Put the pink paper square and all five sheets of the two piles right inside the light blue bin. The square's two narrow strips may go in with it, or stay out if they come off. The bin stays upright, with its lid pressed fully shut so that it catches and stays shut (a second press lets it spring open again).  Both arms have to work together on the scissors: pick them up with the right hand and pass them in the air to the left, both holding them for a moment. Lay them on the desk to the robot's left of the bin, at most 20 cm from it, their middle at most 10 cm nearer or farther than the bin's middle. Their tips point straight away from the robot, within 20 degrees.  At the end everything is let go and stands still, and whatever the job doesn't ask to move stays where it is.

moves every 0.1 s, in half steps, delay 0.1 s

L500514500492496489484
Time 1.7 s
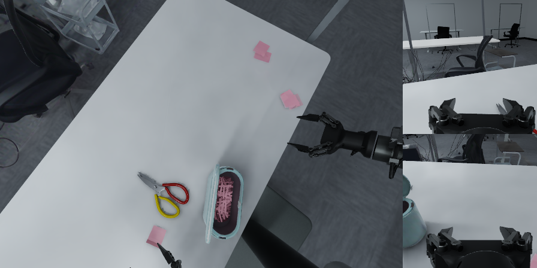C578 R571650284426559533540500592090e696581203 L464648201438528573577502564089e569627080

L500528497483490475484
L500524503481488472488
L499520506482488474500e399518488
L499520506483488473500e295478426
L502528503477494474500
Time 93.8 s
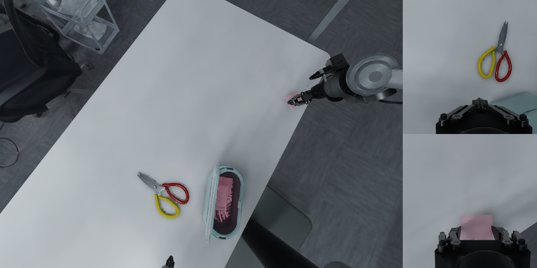C578 R592682321489598519588501548060e675569273 L483650199503596527535474590000e468570089

R458478444499480498490e489484512
R460480443499478498490
R458478444500476500490
R458476447502478499490
R455476446500478500490
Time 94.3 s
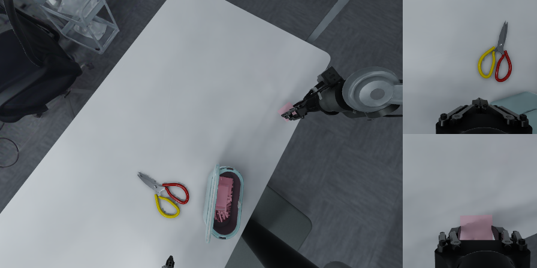C578 R583677308487598516579501562060e674567275 L483650199503596527535474590000e468570089

R452476446500478500490
R455476446500478500490
R455476446500478500490
R455476446500478500490
R455476446500478500490
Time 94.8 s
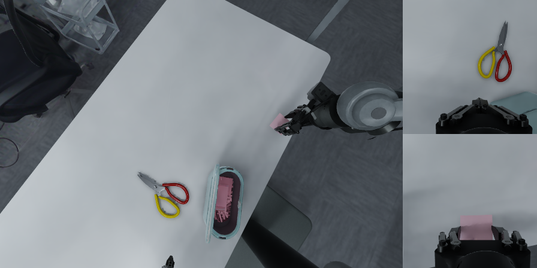C578 R571671294484598513565500576060e668564281 L483650199503596527535474590000e468570089

R455476446501478502490
R456476448503478500490
R456476448502478499490
R455476446500476500490
R453474447500476500490
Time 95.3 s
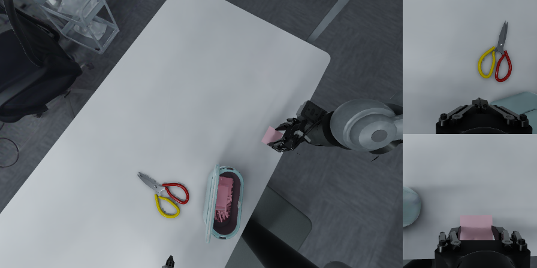C578 R561666280482598510550500586060e658559288 L483650199503596527535474590000e468570089

R455476446500478500490
R454476449503478500490
R458478447503476500490
R457482445502476499490
R455484443500478500490
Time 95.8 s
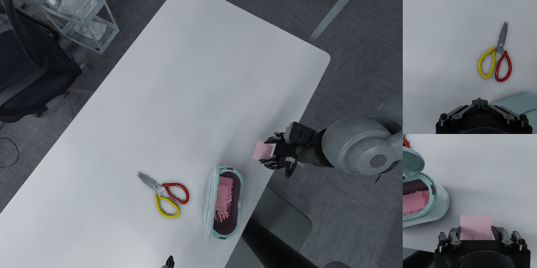C578 R551660267480598507534500594060e642552295 L483650199503596527535474590000e468570089

R454488442500482500490
R456492441502488499490e391450515
R457498442502490499490e383450511
R457498445502488499490
R457500445502490499490
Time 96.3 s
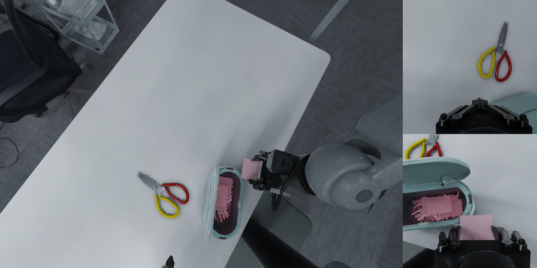C578 R540658253479598504524501597060e619543299 L483650199503596527535474590000e468570089

R455502446502490499490
R455504443502490499490
R454504444502490499490
R455510443502490499490
R455516446500492500490
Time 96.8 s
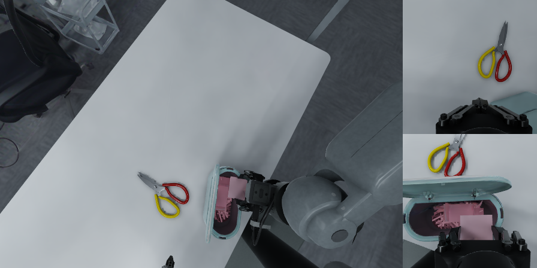C578 R529658239480598503517500598060e596541297 L483650199503596527535474590000e468570089

R471540466
R485560486
R495568496
R494560499
R494548502
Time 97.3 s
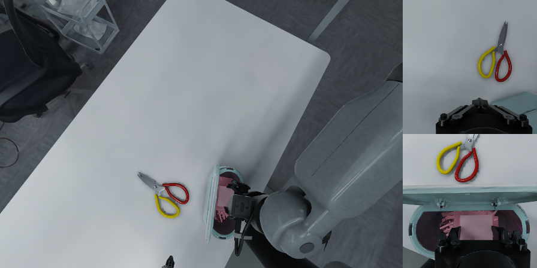C578 R523669233479598502515501599060e583547295 L483650199503596527535474590000e468570089

R498528504
R500522503
R495522503
R497524502
R497520502
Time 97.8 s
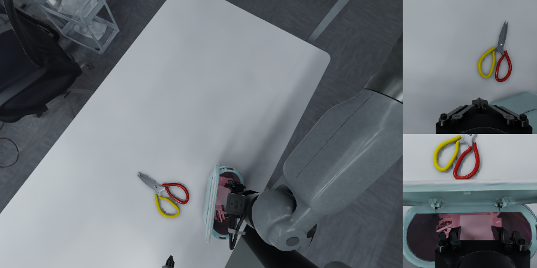C578 R522676233480598502515501599060e579551294 L483650199503596527535474590000e468570089

R497518502
R497516502
R497516502
R498514504
R498510504
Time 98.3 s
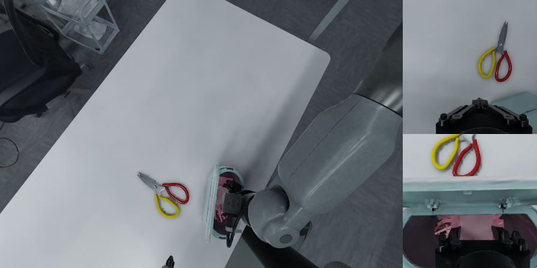C578 R521680233480598502515501599060e578554294 L483650199503596527535474590000e468570089

R500506503502500499514
R500504503503500500512
R500502503501500502509
hold
hold
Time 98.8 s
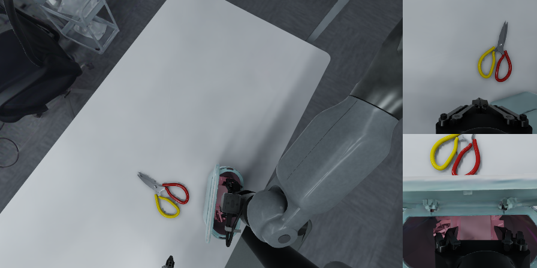C578 R521681234479598503515500599071e577554294 L483650199503596527535474590000e468570090

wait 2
R506472501 L506498513
R509442499 L513494525
R504424499 L516490530
R503420500 L515490531
R506420501 L516490533
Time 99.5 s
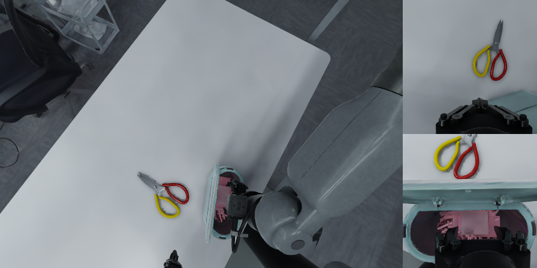C578 R523671233480598503515500599071e582548295 L486649203503596527535474590000e466570095

R506422501 L515490531
R525444497491500509479 L518488536e488518538
R543464492481502515479 L521488544e486522546
R565486491475506517485e667538532 L527488549
R569496493475506517500e685552517 L526488548
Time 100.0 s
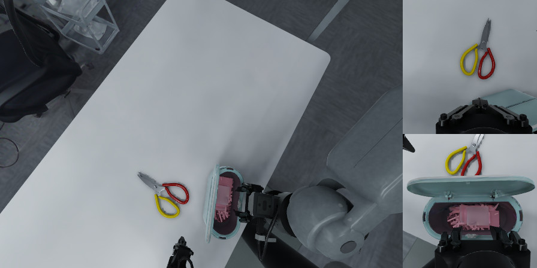C578 R529658231473596495513509599053e600543298 L491647212503596527535474590000e462573106

R566516493471508518500 L525486546
R556530493469510519500 L523486547
R534550500471510518500 L523486547e493518553
R517564503471510515500 L523486547e496520554
R504568509476508512500 L525486546
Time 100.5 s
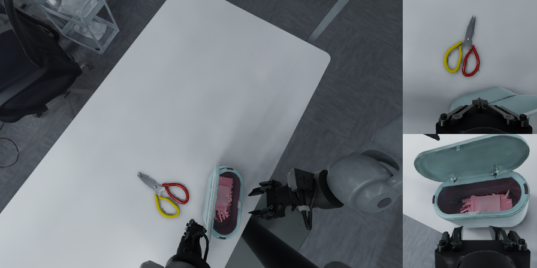C578 R539663228455585473511535593051e638556297 L498644224503596527535474590000e459576120

R502566510481506511500 L527488545
R494544509489504505500 L535490536
R492530510 L544492525
R487508502 L551498510e504518534
R494502502 L557504501e506520530
